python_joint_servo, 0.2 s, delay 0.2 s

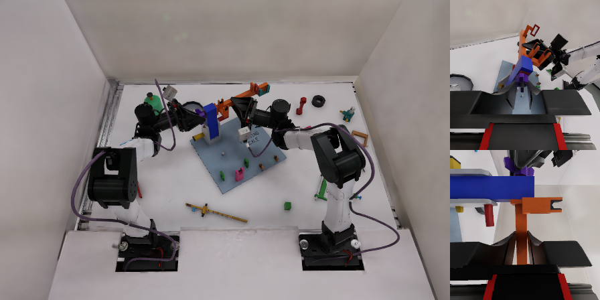R joints 24 117 66 51 -48 -91, 465 15 196, 31 95 0, 0 0 100, 24. L joints -2 99 50 48 60 -28, 405 133 194, 46 -89 -1, -77 -41 49, 26. Camera -169 41 950, 50 1 -87, -1 -100 -1
right.servo_j([0.417, 2.041, 1.144, 0.890, -0.836, -1.588])
right.gripper.move(0.024)
left.servo_j([-0.040, 1.732, 0.866, 0.841, 1.049, -0.486])
left.gripper.move(0.026)

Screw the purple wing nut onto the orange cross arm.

right.servo_j([0.426, 2.043, 1.149, 0.886, -0.871, -1.589])
right.gripper.move(0.000)
left.servo_j([-0.096, 1.651, 0.779, 0.870, 0.969, 0.215])
left.gripper.move(0.000)
